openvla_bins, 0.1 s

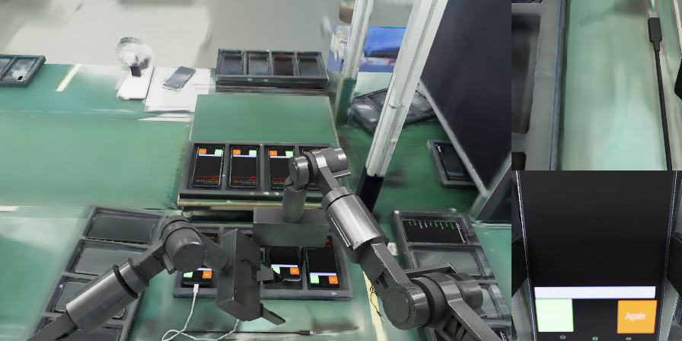R 71 221 1027, -4 70 71, 100 3 2, 74. L 48 287 932, 62 56 55, -1 70 -71, 94. Camera 914, 3 -71 -71

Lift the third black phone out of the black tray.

128 128 128 128 128 128 168 128 128 128 128 128 128 254
